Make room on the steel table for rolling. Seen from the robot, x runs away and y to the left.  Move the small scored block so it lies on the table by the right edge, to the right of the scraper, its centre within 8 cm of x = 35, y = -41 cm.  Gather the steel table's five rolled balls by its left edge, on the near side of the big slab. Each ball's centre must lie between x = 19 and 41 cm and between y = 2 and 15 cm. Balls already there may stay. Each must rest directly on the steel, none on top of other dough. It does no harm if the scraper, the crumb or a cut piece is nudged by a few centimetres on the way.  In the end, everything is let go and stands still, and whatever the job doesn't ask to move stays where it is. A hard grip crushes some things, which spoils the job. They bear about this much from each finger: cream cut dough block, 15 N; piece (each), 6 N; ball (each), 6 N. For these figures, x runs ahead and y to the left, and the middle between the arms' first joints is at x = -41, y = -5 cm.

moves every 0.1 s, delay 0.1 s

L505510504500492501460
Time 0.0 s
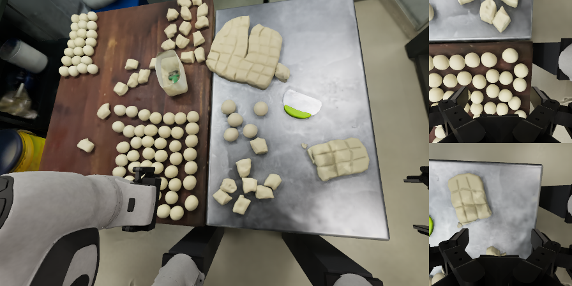C574 R586614238499600502500502400085e585530119 L438616239499600497494497400085e432530123

L509520509500485503460
L515530514500478504460
L518538517499475505460
L520540519497473504476
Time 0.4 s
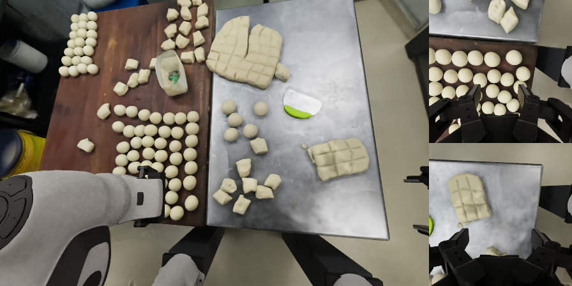C574 R586614238499600502500502400085e585530119 L441619241496600499508500400048e433530125

L521540521497472504484
L521537523496472503495
L522534525496472503500
L524530527496472503500
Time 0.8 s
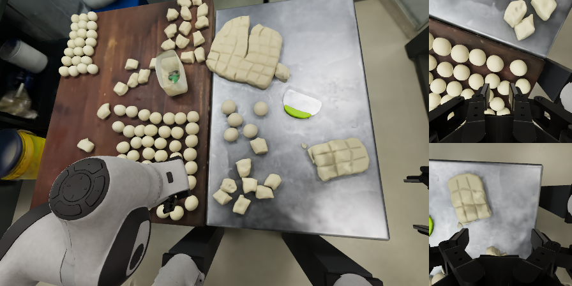C574 R586614238499600502500502400085e585530119 L447630246491600497537500407028e438525137

L525529529496472503500
L527529529495473502500
L527529530495473502500
L526529530495473502500
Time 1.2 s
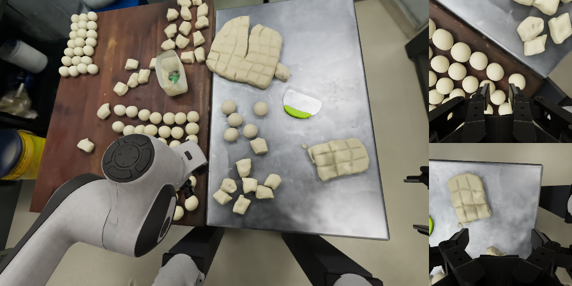C574 R586614238499600502500502400085e585530119 L454637253489599492560500420028e440523152

L526529531495473503500
L525529531495473503500
L524529532495473504500
L524528532494473504500
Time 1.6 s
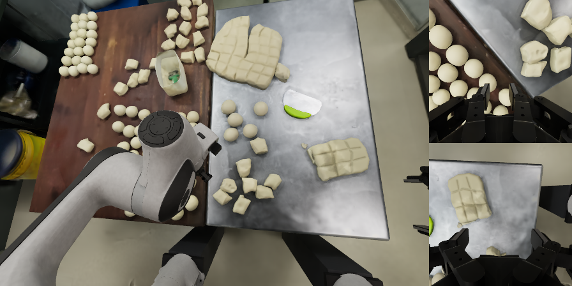C574 R586614238499600502500502400085e585530119 L461643259490599486578499437028e441523166

L524528531494473504500
L524527530493474503500
L523527529493474503500
L524527528492474503500
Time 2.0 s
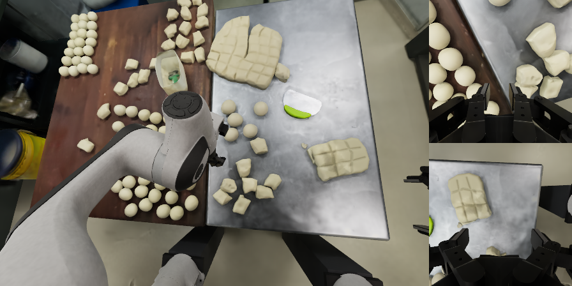C574 R586614238499600502500502400085e585530119 L470650267494598480593498464028e440526183

L525526528492474503500
L526527527492474503500
L528527527492474503500
L528528526492474502500
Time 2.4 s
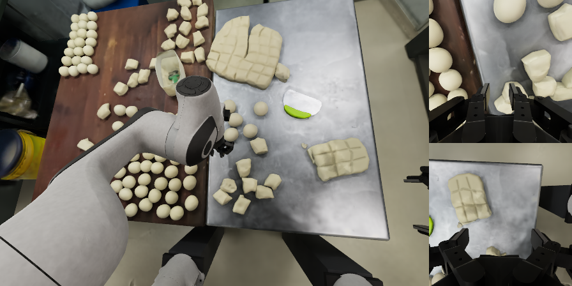C574 R586614238499600502500502400085e585530119 L476656275499597474599498489028e440532197

L528528526492474502500
L528528525492474500500
L527526523492475499500
L521521517493480499500
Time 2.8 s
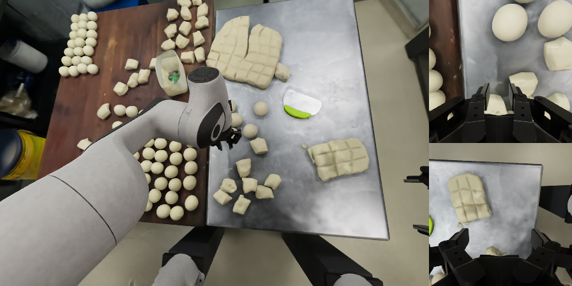C574 R586614238499600502500502400085e585530119 L483662281504595470599499511028e440538206

L518519514493483499500
L516517511494485500500
L515515510495486500500
L514514508495488500500
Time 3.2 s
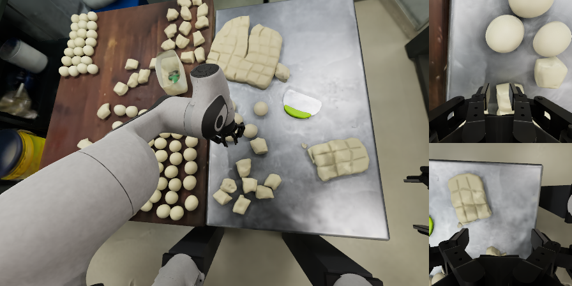C574 R586614238499600502500502400085e585530119 L487667286510594468596499527028e441543213

L513512507495489499500
L511510505496492499500
L509510505496490499500
L509511505496488499500
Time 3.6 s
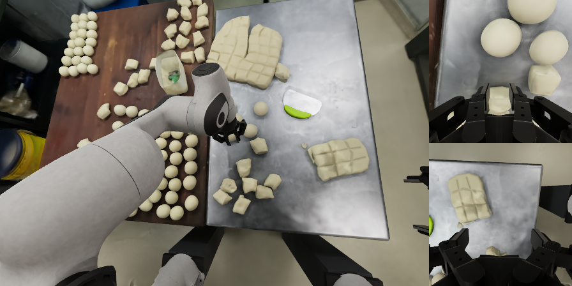C574 R586614238499600502500502400085e585530119 L489670287513593467593499536028e441545215

L509512505496485499500
L509512505496486499500
L508511505497490499500
L508509504498493499500
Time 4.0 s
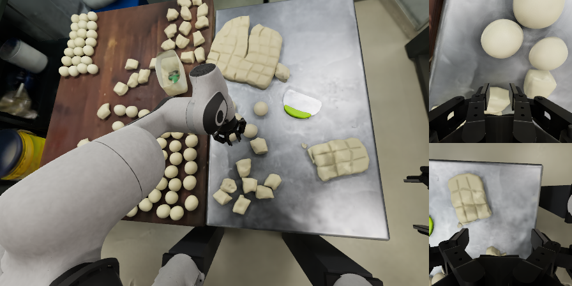C574 R586614238499600502500502400085e585530119 L490671288517592466589500546028e441546217

L507507504499495499500
L507506503499496499500
L506506503499497499500
L506506502499497500500
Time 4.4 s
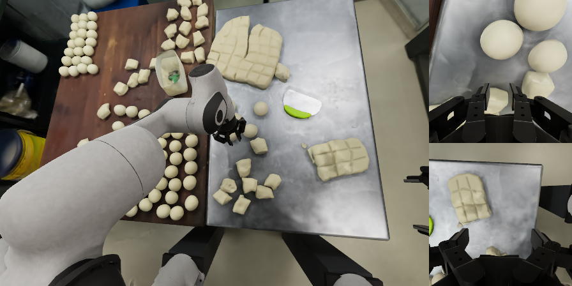C574 R586614238499600502500502400085e585530119 L490672288519592466588500548028e441547217

L505506502
L504505502
L502503502
hold
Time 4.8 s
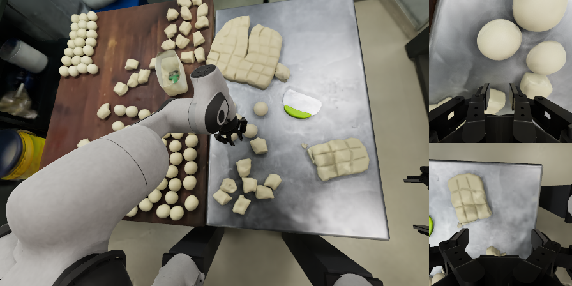C574 R586614238499600502500502400085e585530119 L492673289519592466586500550028e442548218

hold
L499498500
L499498499
L500498498
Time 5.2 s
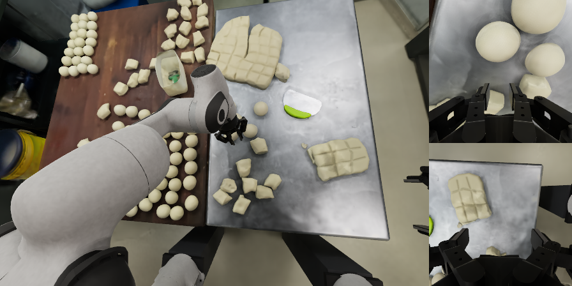C574 R586614238499600502500502400085e585530119 L492673290520592466586500550028e442549219

L500498498
L500498498
L500498498
L500498498
L500498498
L500498498
L499498498
L499498498
L499498498
L499499498
L499499498
L499499498
L499499498
L499503498
L499506499
L499508500500501500500
L499510501
L499513502502501500500
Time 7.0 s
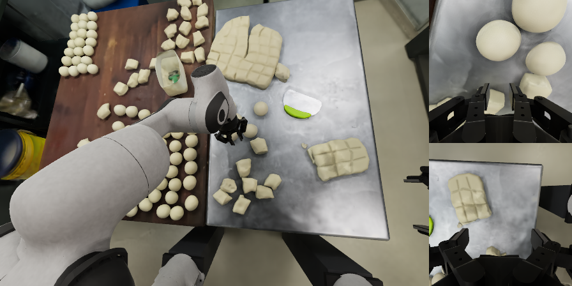C574 R586614238499600502500502400085e585530119 L492673289519592466586501550028e442548218

L499514503
L499516505
L499518506503502501500
L499518507503502501500
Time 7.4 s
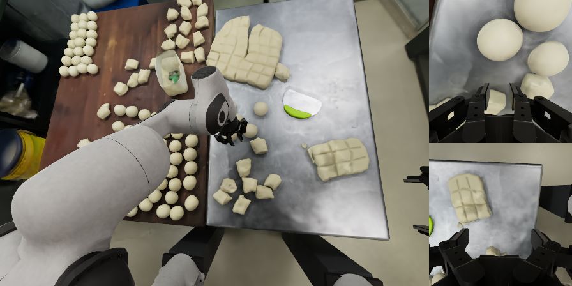C574 R586614238499600502500502400085e585530119 L492674288519592466586501550028e442548219

L498519507503502501500
L497520507503503501500
L497520507503503501500
L496520508504503501500
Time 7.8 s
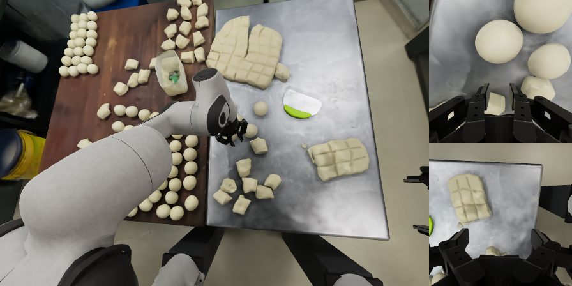C574 R586614238499600502500502400085e585530119 L492676288519592466586501551028e442549219

L496521508504503502500
L495520507504504502500
L496520507504504502500
L496521507503504502500
